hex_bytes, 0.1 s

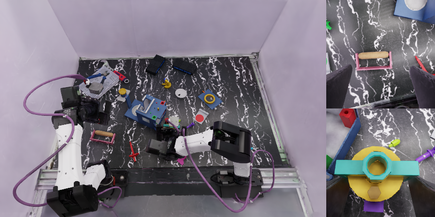R 31 915 399, 11 39 92, 99 -4 -11, 86. L -289 757 406, 16 77 62, 97 0 -25, 86. Camera 962, -1 87 50, 100 1 0

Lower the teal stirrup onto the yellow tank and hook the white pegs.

84E8037A37F381080D000800800800800800800005
